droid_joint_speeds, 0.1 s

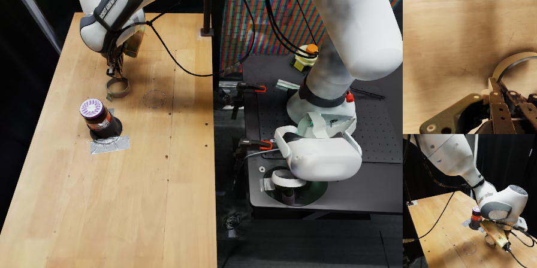R joints 2 43 -13 -99 25 140 -27, 658 -91 22, 2 11 -99, -1 99 11, 4. Camera 326 498 761, 3 -46 -89, -100 -8 1

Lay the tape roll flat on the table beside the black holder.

[-0.01, 0.01, 0.01, 0.01, -0.01, 0.00, 0.01, 1.00]
